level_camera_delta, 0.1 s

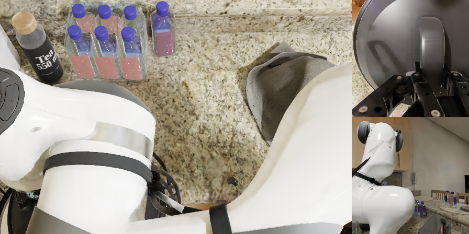R -156 649 160, 1 100 2, -92 1 -39, 29. Camera 967, 0 91 42, 100 0 0

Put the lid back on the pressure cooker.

R464497496498501500471
